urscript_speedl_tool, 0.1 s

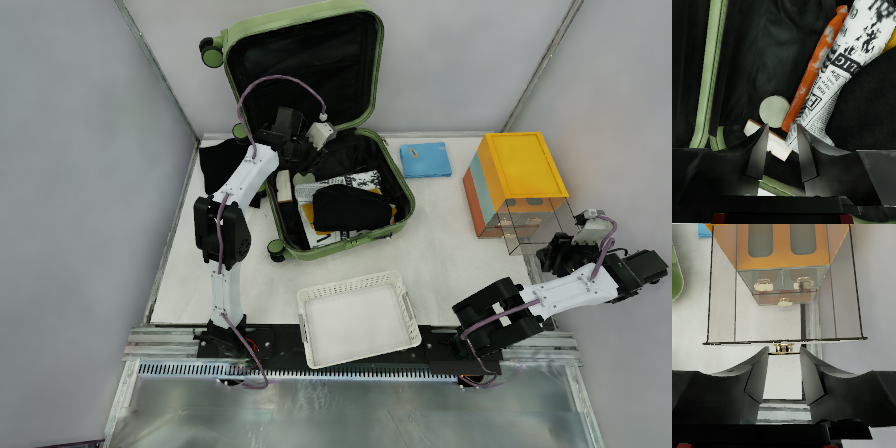R 502 763 345, -1 54 84, 100 2 0, 39. L -105 792 662, 41 77 49, 60 18 -78, 37. Camera 956, -3 87 49, 100 3 0

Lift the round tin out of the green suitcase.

speedl(in_tool([0.000, 0.000, 0.000, 0.00, 0.00, 0.00]), a=5) # right
rq_move(255) # right
speedl(in_tool([-0.081, -0.056, 0.050, -0.31, -0.07, 0.00]), a=5) # left
rq_move(74) # left
